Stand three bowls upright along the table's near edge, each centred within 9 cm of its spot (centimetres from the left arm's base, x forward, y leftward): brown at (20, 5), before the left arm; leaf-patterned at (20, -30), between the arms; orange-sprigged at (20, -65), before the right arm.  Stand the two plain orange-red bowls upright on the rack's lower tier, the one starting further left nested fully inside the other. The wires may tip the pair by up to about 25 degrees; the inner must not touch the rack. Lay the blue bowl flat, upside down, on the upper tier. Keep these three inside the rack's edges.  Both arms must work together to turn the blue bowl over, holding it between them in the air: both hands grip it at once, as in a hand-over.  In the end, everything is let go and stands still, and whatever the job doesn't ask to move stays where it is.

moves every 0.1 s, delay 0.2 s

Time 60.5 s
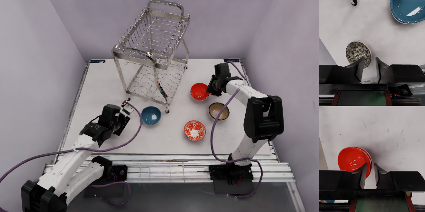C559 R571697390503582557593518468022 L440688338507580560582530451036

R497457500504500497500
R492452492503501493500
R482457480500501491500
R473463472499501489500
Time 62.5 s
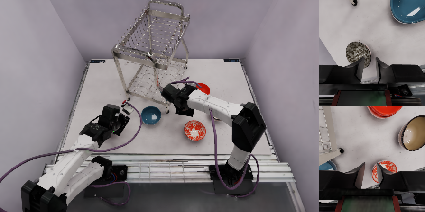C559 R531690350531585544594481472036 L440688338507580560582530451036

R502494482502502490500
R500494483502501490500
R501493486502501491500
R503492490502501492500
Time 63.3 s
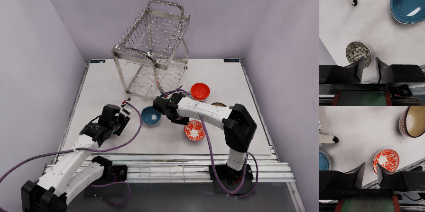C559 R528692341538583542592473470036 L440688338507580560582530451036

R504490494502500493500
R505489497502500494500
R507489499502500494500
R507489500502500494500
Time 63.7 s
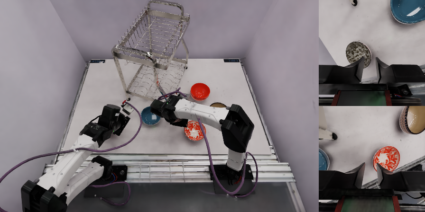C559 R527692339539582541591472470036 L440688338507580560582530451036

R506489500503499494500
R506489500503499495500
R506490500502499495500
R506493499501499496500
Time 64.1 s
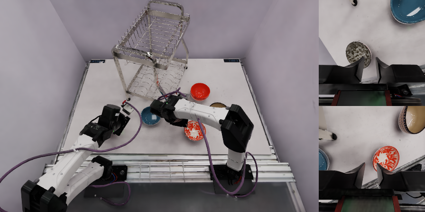C559 R527692339540581542591471469036 L440688338507580560582530451036

R504495500
R503498499
hold
hold
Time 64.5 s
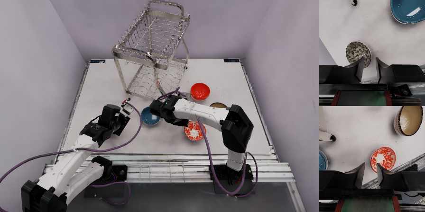C559 R529689339543579544590467470036 L440688338507580560582530451036

hold
hold
R502515497 L496514501
R505529494 L492528502
R505531494 L492528503
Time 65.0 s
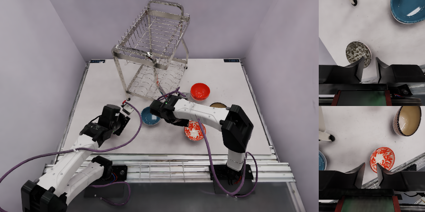C559 R529689339544579544589467470036 L440688338507580560582530450036

R505532496 L493524509
R502530499502501504500 L496517516505501499500
R502525499502501504500 L498512516505501499500
R501517500501501504500 L499506513504501499500
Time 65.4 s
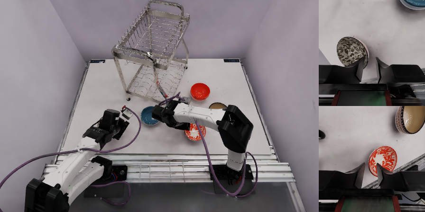C559 R531697337545578543589465471036 L437698336505583556582529450036

R497509502502501504500 L502497512505502499500
R498506502501501503500 L502494511506501499500
R501505500 L500496509504501499500
R502505500 L500497507504501499500
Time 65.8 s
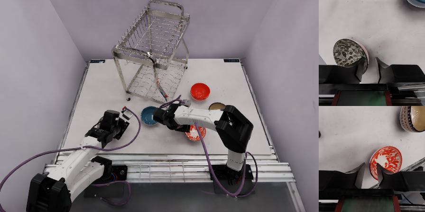C559 R531701337544579544589467470036 L437702337506582557582529450036

R502505499500501501464 L499497506503500500464
R502505499500501501464 L500499504502500500464
R501503500500500501478 L500500502501500500477
R501502500500500501495
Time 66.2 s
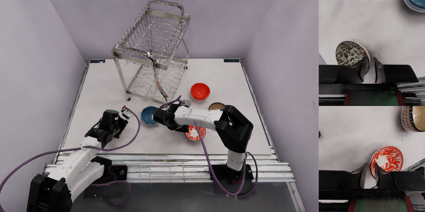C559 R532702337544579544589467470007 L437701339507580559581530450004

R501502499500500501495
R500502499499500501495
R496492501500500502495 L501488504502500499497
R493482504501500504495 L502476507504500499497
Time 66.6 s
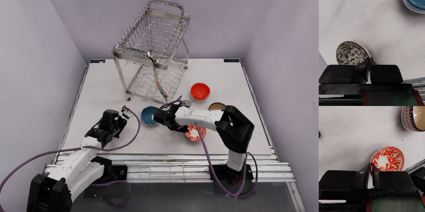C559 R532702337543579544590468470007 L437701339507580559581530450004

R495476504502500505495 L504470508505502499497
R498470503502499506495 L506464509506504499497
R508470502502499505495 L520465505506509500497
R518473500501499503495 L533470498504513501497
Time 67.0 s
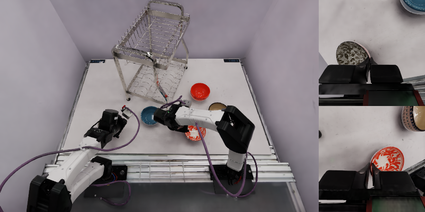C559 R531701337541579545590470469007 L438698339509580560581529449004

R527481497499498499495 L541475492502516501497
R538487494497498497495 L543479489501515501497
R543489494497497497495 L538481489500511501497
R546487495498497498495 L538483489500509501497
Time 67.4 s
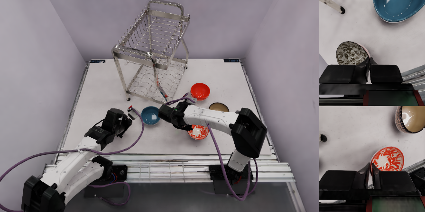C559 R536696337538580546591475468007 L448694337519579558572530437004

R546487495498497499495 L540482488501509500497
R545489495499497498495 L540480488502509499497
R544493494498497498495 L540478489503508499497
R545496494498496497495 L540478489503508498497
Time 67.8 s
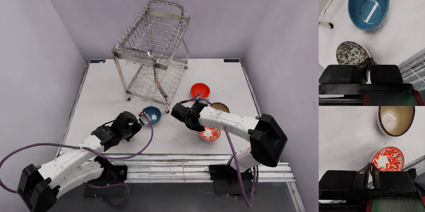C559 R552694334539581544591474466007 L462693330528581551558528423004

R545497496499496497495 L541479488504508498497
R544498497500496497495 L541480488504508498497
R542502501500495497495 L542482488504508498497
R540505504501495497495 L544482489505508497497
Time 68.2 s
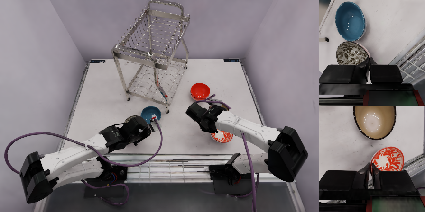C559 R565694331541580543590473465007 L473691325535582546547527416004

R538508507501494497495 L546482490505507496497
R524509507500493497495 L549484491506508494497
R510509508499493497495 L552485494506508494497
R499509508498493498495 L552487495506509493497
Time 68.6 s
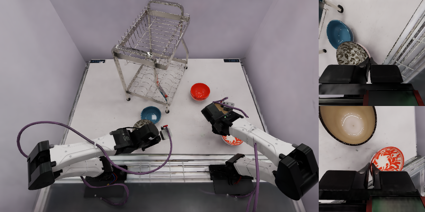C559 R581698329544580542588470464007 L486692317540583539533527410004

R496508508499495499495 L549494499506510494497
R497506506499496499495 L544497502506511494497
R498502506500496499495 L539499504505512495497
R498500506500497499495 L535497503504512495497
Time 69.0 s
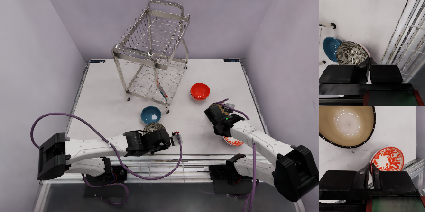C559 R581702329543580542589469467007 L496695314544583536524527407004

R498499506500497499495 L527497502504510495497
R498499505 L520495502504507495497
R498499505 L514495502504504496497
R498499505 L509499501503502497497
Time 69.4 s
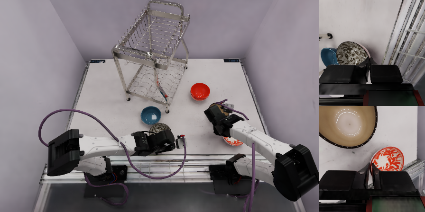C559 R581702329543580542590469468007 L502699314547582532516528405004

R499499504 L505504500
R499499504 L503503499502502500497
R499499503 L505501500
R498499503 L507500500
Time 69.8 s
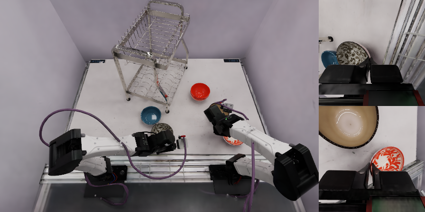C559 R581702330543580542590468470007 L502700314548582532515528405004

R498500503 L507499500
R498500503 L506499500
R499500503501500500525 L505498500
R499500503501501500525 L504498499
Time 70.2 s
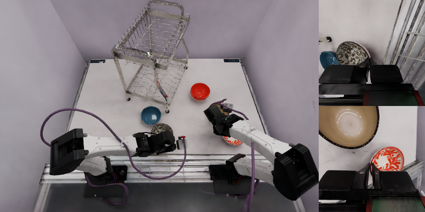C559 R581702330543580543590467471007 L503701314549581532515528405004

R499500502501501500522 L504498499
L503498499
L503499499501501500527
L503499500501500500527
